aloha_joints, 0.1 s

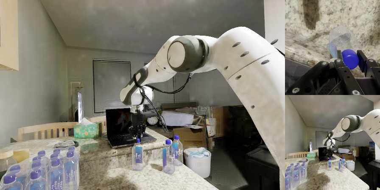R joints -1 29 -15 -92 9 120 -19, 667 -153 172, 0 1 -100, -3 100 1, 31. Camera 41 409 439, 71 -70 1, -70 -71 -3
[-0.011, 0.500, -0.263, -1.605, 0.162, 2.098, -0.338, 0.35]

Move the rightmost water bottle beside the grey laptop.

[-0.012, 0.497, -0.257, -1.607, 0.158, 2.093, -0.319, 0.00]
